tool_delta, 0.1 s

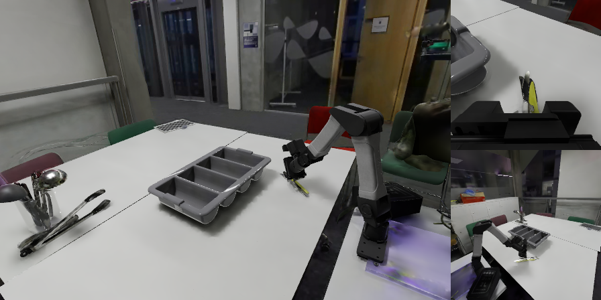R 280 620 999, -9 66 75, 99 -1 13, 27. Camera 646, -2 41 91, 100 5 0

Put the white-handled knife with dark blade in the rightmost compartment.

R493501506498499502499
